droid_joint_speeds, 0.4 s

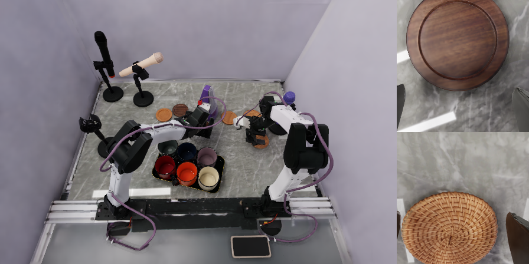R joints -1 104 70 -53 -21 -91, 338 -289 49, 7 34 -94, 100 0 8, 88. L joints -46 118 79 -11 -16 -19, 381 -25 44, 64 -25 -73, -35 -94 1, 88. Camera -124 7 858, 51 -3 -86, -2 -100 2

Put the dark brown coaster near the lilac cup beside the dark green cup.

[0.00, 0.00, 0.00, 0.00, 0.00, 0.00, 0.00, 0.00, 0.00, 0.00, 0.00, 0.00, 0.00, 0.00]
